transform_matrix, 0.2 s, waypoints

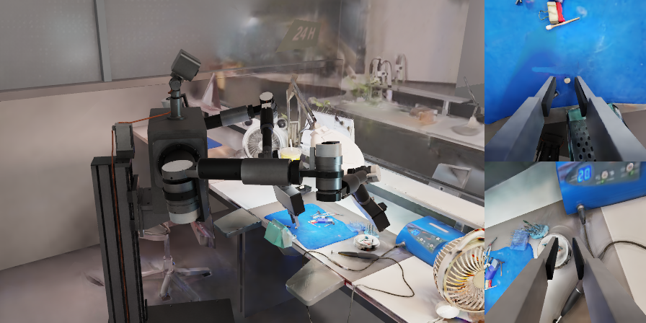R 734 -183 106, 52 33 -79, 21 -94 -25, 16. L 498 26 33, 29 8 -95, 24 -97 -1, 22. Base. Camera 57 -1515 861, 14 93 -34, 99 -15 0
right matrix: 0.829 0.212 0.517 0.734 0.039 -0.945 0.325 -0.183 0.558 -0.249 -0.792 0.106; gripper: 0.016
left matrix: 0.927 0.241 0.287 0.498 0.227 -0.971 0.080 0.026 0.298 -0.009 -0.955 0.033; gripper: 0.022
base: 0.000 0.000 0.000

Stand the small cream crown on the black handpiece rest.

right matrix: 0.829 0.213 0.517 0.734 0.039 -0.945 0.325 -0.183 0.558 -0.249 -0.792 0.106
left matrix: 0.929 0.234 0.288 0.498 0.221 -0.972 0.077 0.025 0.298 -0.008 -0.955 0.025
